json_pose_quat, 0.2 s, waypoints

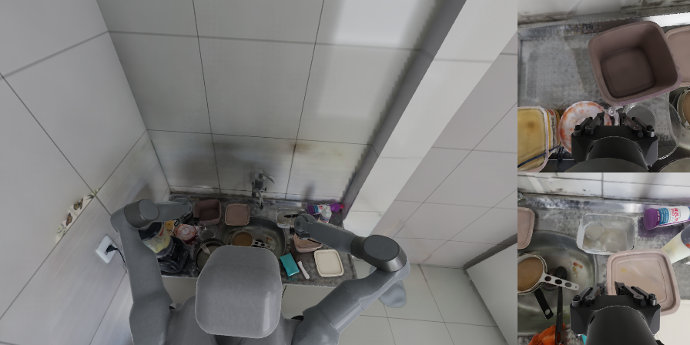R 532 -262 266, 36 2 -93, 9 -100 1, 23. L 575 333 197, 25 -1 -97, -5 -100 0, 27. Camera -97 -69 1400, 69 3 -72, 7 -100 3
{"right": {"position": [0.532, -0.262, 0.266], "rotation": [0.002, -0.982, -0.046, -0.185], "gripper": 0.023}, "left": {"position": [0.575, 0.333, 0.197], "rotation": [0.002, 0.992, -0.027, 0.126], "gripper": 0.027}}

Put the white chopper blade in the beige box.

{"right": {"position": [0.533, -0.262, 0.266], "gripper": 0.024}, "left": {"position": [0.577, 0.331, 0.190], "rotation": [0.003, 0.992, -0.030, 0.126], "gripper": 0.028}}
